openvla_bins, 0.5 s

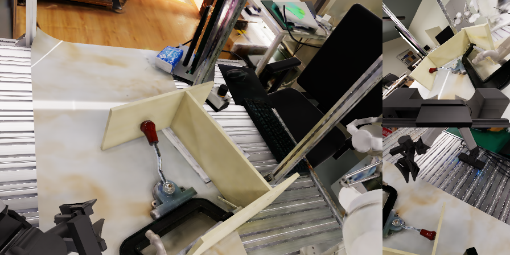R -210 184 701, 58 -29 76, 32 94 12, 44. Camera 765, 34 -65 -68

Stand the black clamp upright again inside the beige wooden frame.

151 168 123 149 129 147 150
